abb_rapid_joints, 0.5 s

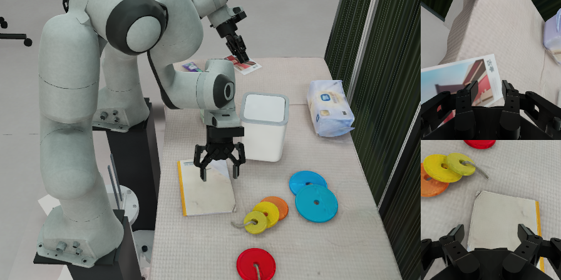R joints 18 14 22 -143 -39 126 99, 325 -74 48, 2 -55 -84, -95 -27 15, 85. L joints 37 27 15 -129 -69 126 35, 402 557 33, 51 -44 -74, 28 -73 62, 40. Camera 338 -904 1002, -3 72 -70, 100 4 -1
T_ROB_R: MoveAbsJ [18.1,14.2,22.1,-143.3,-39.2,126.4,99.4], vmax, fine, tool0;
T_ROB_R: g_MoveTo 85.0;
T_ROB_L: MoveAbsJ [36.6,26.8,14.7,-129.0,-69.0,126.4,34.9], vmax, fine, tool0;
T_ROB_L: g_MoveTo 39.7;

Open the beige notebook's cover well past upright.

T_ROB_R: MoveAbsJ [18.8,18.5,20.9,-142.2,-42.5,128.2,102.7], vmax, fine, tool0;
T_ROB_R: g_MoveTo 84.8;
T_ROB_L: MoveAbsJ [38.3,27.7,16.9,-125.0,-64.8,121.2,31.5], vmax, fine, tool0;
T_ROB_L: g_MoveTo 34.7;
